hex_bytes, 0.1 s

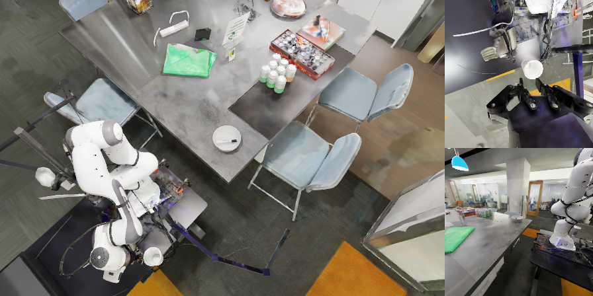R -404 1421 137, 9 99 7, 87 -11 49, 39. Camera 1578, 0 89 45, 100 0 0

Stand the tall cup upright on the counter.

7FE8028958008008008BE
